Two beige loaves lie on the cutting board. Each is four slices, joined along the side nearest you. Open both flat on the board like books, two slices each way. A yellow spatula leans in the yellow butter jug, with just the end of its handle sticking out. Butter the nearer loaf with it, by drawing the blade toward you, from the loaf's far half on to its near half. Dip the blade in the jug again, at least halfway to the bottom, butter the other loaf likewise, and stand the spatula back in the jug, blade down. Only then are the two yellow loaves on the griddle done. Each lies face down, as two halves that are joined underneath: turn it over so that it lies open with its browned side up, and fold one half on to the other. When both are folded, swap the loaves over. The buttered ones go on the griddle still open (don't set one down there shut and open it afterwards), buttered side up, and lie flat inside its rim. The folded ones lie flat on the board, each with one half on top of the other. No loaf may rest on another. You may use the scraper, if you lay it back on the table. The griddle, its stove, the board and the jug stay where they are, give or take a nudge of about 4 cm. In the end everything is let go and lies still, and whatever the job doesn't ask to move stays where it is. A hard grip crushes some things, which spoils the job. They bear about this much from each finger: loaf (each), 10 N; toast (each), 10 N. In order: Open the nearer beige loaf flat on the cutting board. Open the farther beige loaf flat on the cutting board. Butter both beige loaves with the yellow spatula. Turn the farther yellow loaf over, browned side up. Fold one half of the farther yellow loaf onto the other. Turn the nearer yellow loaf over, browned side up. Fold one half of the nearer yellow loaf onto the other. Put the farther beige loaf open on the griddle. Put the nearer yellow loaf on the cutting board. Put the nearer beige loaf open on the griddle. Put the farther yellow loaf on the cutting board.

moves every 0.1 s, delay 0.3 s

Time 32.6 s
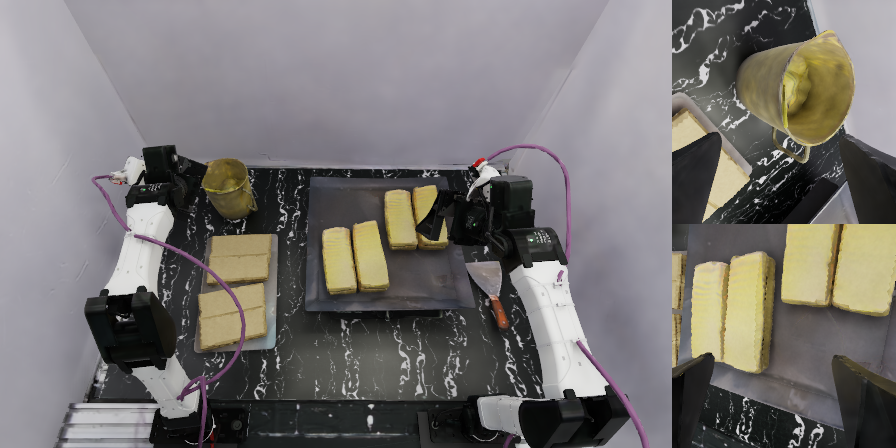C558 R559678363464563568592538513088 L416695402474567569537441572088

L497508500497499505500
L497510499496499505500
L497509499497499504500
L497508499497499504500
L498507499497499504500
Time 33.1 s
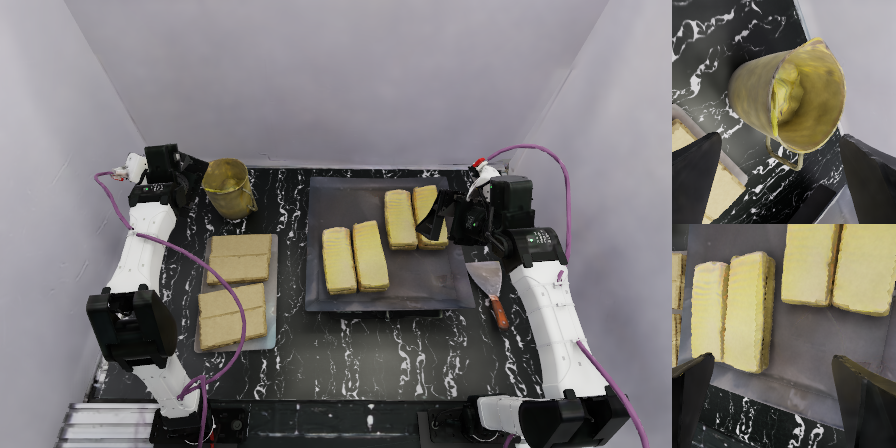C558 R559678363464563568592538513088 L416695404473565571538440570088

L498506499498499503500
L499504498
L499501498
L499501498
hold
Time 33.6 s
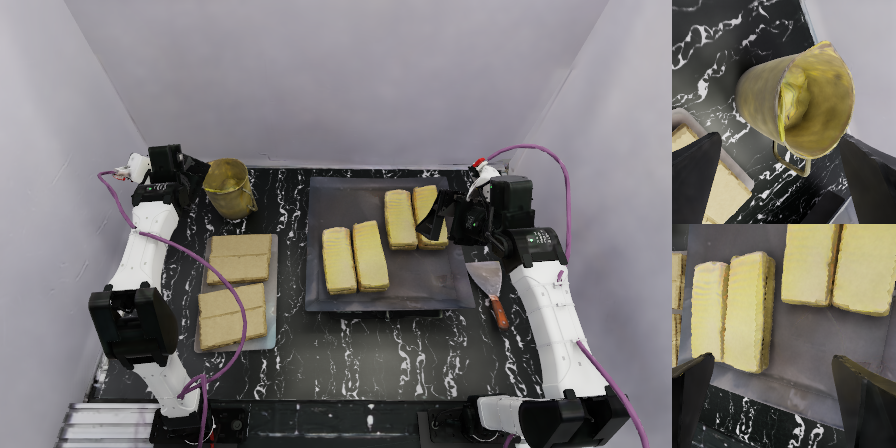C558 R559678363464563568592538513088 L416697404470566569540443572088

hold
hold
L500498500
L500497500
L500497500
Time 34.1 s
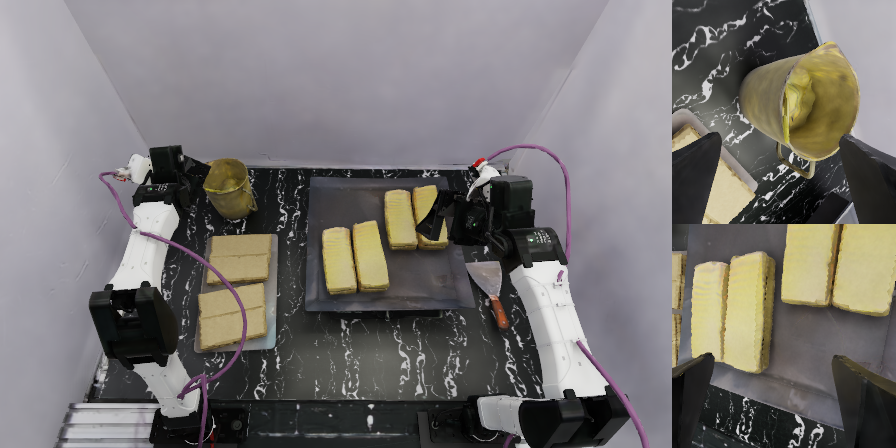C558 R559678363464563568592538513088 L416698403469566568540444572088

L502499500500498499495
L503500501500497500495
L506504502500492500481
L510507503499487500485
L511512505499485499474
L510517506498484499484
L503513505499486499488
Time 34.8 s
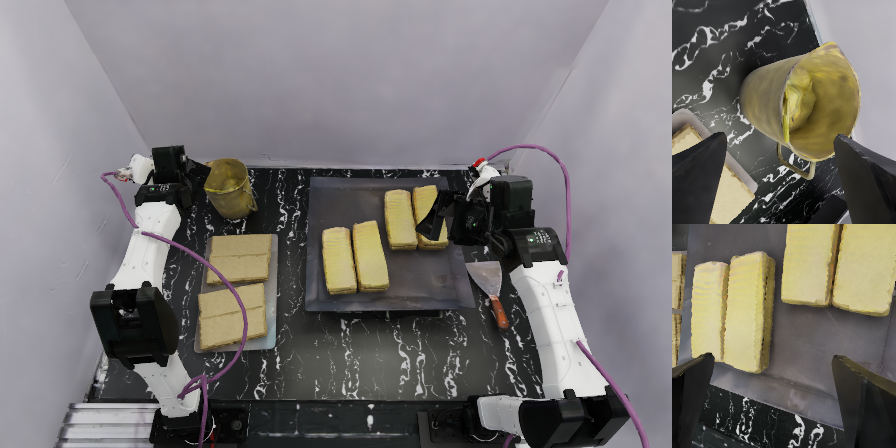C558 R559678363464563568592538513088 L417697404466565568539444573069

L499508505500489499485
L497502506501492499485
L497501507501494500490
L499504508501496500500
L501504508501497500500
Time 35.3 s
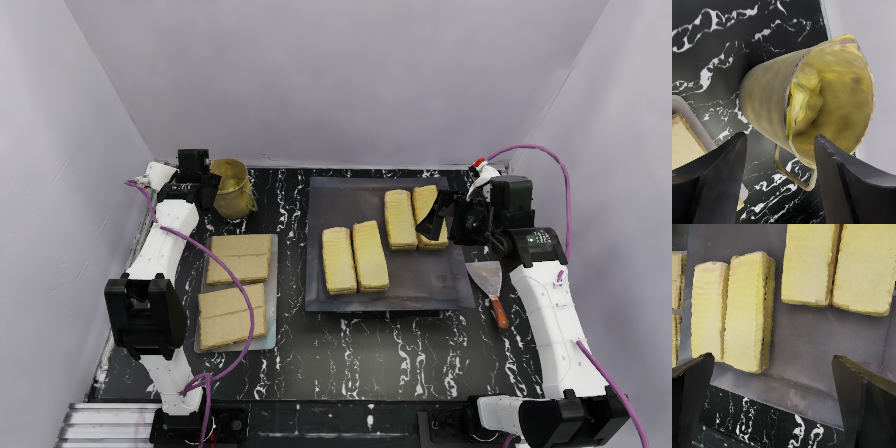C558 R559678363464563568592538513088 L421704405460567562531446578045

L502502509502497499494
L502503510502497499494
L501502509502497499500
L500500508502497499500
L500497506502497500500
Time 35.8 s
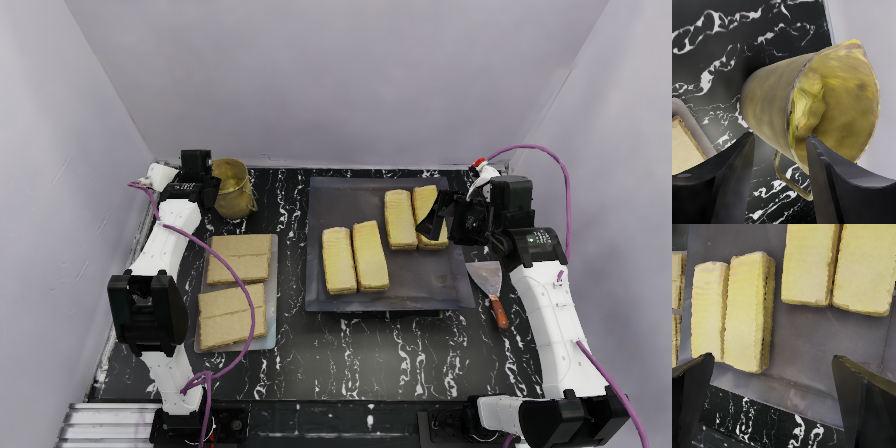C558 R559678363464563568592538513088 L420706406458567561529447579035

L500495506502498500500
L500495506502498500500
L500495506502498499500
L500496505
L500496503
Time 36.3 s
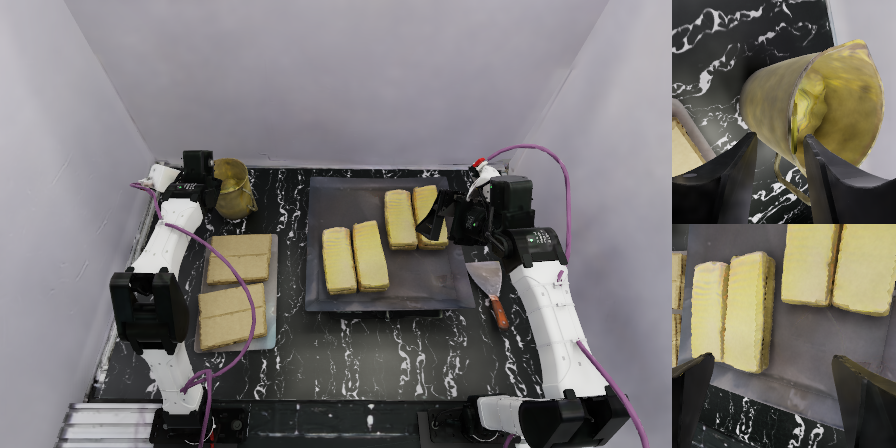C558 R559678363464563568592538513088 L420708406458568560529447580035

hold
hold
hold
L500502499
L500502498
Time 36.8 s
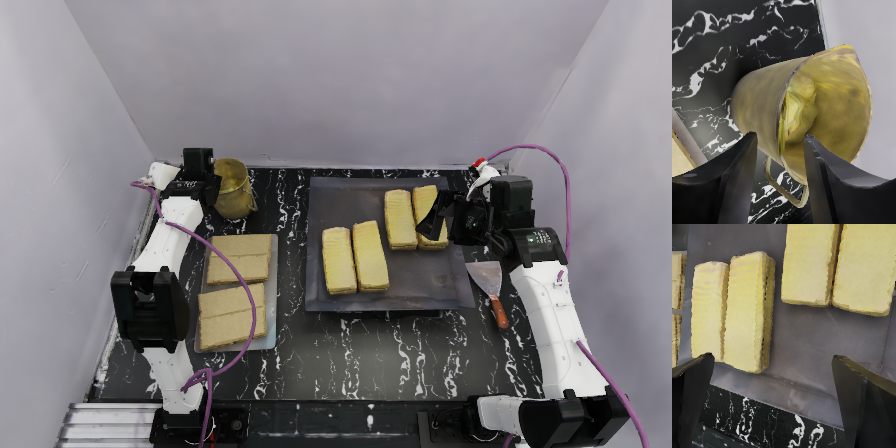C558 R559678363464563568592538513088 L420706408457566562527444579035

L500502498
L500501498
hold
hold
hold
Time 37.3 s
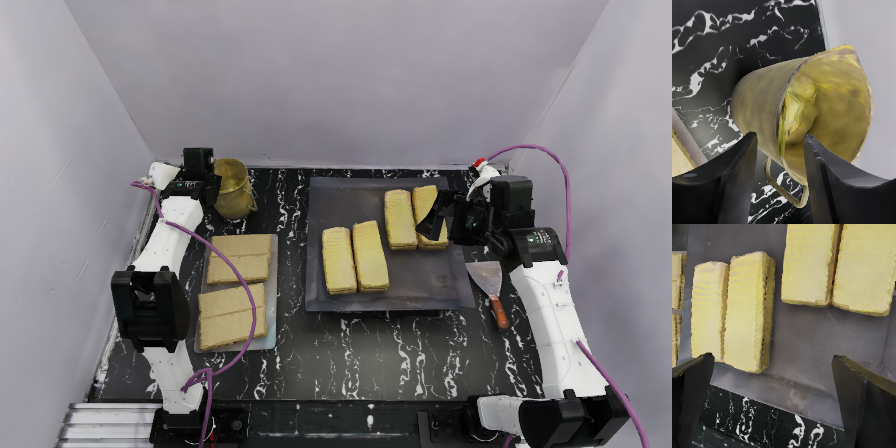C558 R559678363464563568592538513088 L420706408457567561527445579035

hold
L500500500500500500466
L500500500500500500466
L500500500500500500478
L500502498
L500502498
